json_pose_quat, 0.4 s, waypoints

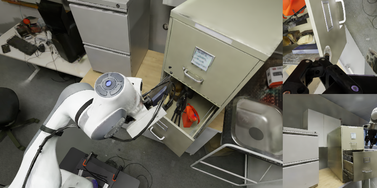R 379 -222 484, 32 -8 -95, -80 51 -31, 58. Camera 97 -355 1103, 51 24 -83, 42 -91 0
{"arm": {"position": [0.379, -0.222, 0.484], "rotation": [0.121, -0.484, 0.859, -0.113], "gripper": 0.058}}

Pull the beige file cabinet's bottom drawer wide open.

{"arm": {"position": [0.451, -0.228, 0.489], "rotation": [0.163, -0.554, 0.813, 0.077]}}
